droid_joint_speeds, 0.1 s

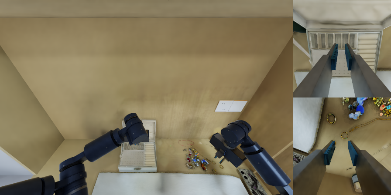R joints 131 -78 65 87 25 -119 93, 475 -455 55, 3 -5 -100, 92 38 1, 28. L joints -128 -117 148 -70 -6 104 -63, 547 66 114, 26 0 -96, -1 -100 0, 15. Torso joints 556. Base. Camera 145 1 716, 85 0 -52, 0 -100 0

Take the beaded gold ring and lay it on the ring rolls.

[0.03, -0.15, 0.11, -0.16, -0.20, -0.04, 0.84, 0.69, 0.00, 0.00, 0.00, 0.00, 0.00, 0.00, 0.00, 0.84, 0.000, 0.000, 0.000, 0.00]
